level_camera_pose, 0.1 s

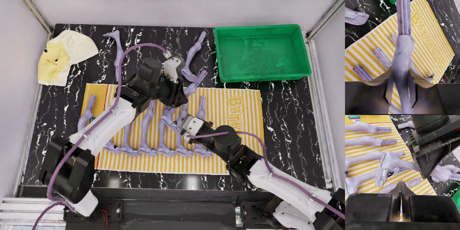R 46 760 226, -74 28 61, 52 -34 78, 0. L 42 781 315, 76 57 32, 62 -48 -62, 26. Camera 911, 1 95 31, 100 -1 0
R511690307426528561552466578000 L510695329576557532562452438026

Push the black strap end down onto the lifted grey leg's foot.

R511689307426526562553465578000 L510695329576557532562452438000
